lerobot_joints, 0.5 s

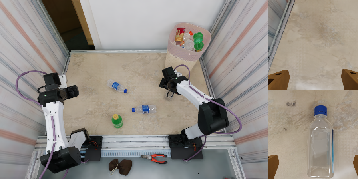R joints 21 86 58 -40 19 41, 330 -241 118, 45 -19 -87, -42 -91 -2, 92. L joints 18 56 62 -63 1 -1, 231 377 238, 54 17 -83, 30 -95 0, 63. Camera -166 0 962, 49 0 -87, -1 -100 -1
{"right_j1.pos": 20.6, "right_j2.pos": 85.9, "right_j3.pos": 57.8, "right_j4.pos": -39.9, "right_j5.pos": 19.0, "right_j6.pos": 41.4, "right_grip.pos": 99, "left_j1.pos": 18.2, "left_j2.pos": 55.7, "left_j3.pos": 62.2, "left_j4.pos": -62.6, "left_j5.pos": 0.7, "left_j6.pos": -0.6, "left_grip.pos": 68}

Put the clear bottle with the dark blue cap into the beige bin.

{"right_j1.pos": 21.0, "right_j2.pos": 85.4, "right_j3.pos": 56.4, "right_j4.pos": -41.0, "right_j5.pos": 20.5, "right_j6.pos": 42.2, "right_grip.pos": 100, "left_j1.pos": 18.2, "left_j2.pos": 55.7, "left_j3.pos": 62.2, "left_j4.pos": -62.6, "left_j5.pos": 0.7, "left_j6.pos": -0.6, "left_grip.pos": 69}
